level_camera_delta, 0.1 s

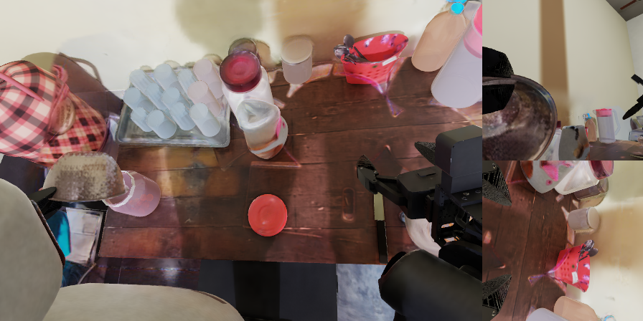R 159 535 207, -14 61 78, 98 1 17, 92. L -499 426 135, 80 -18 57, 10 98 17, 5. Camera 716, -23 91 36, 97 24 0

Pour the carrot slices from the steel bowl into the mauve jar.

L501499500500500500495
